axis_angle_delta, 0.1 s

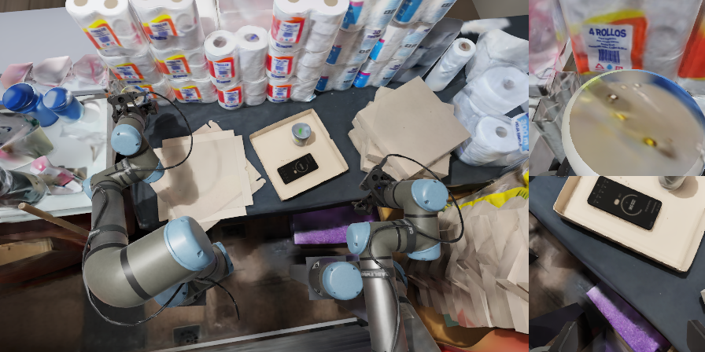R 278 -362 257, 26 19 -95, 76 -64 8, 88. L 630 409 271, 76 19 -62, 23 -97 -1, 81. Camera 67 0 1205, 29 -4 -96, -4 -100 3

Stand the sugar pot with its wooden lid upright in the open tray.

right position: 0.0 0.0 0.0; rotation: 0.22 -0.92 0.33 0.1
left position: 3.5 -14.8 -5.7; rotation: 0.00 0.07 -1.00 21.4; gripper: 4.1
